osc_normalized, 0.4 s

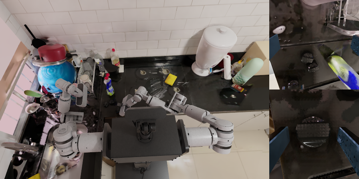R 354 177 27, 13 50 -86, 97 -25 0, 62. L 407 414 154, 29 -1 -96, 96 -3 29, 94. Camera -170 41 1221, 52 -1 -86, -5 -100 -2

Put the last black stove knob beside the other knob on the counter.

[-0.003, -0.014, 0.035, 0.000, 0.000, 0.000, -0.34, 0.000, 0.000, 0.000, 0.000, 0.000, 0.000, -1.00]
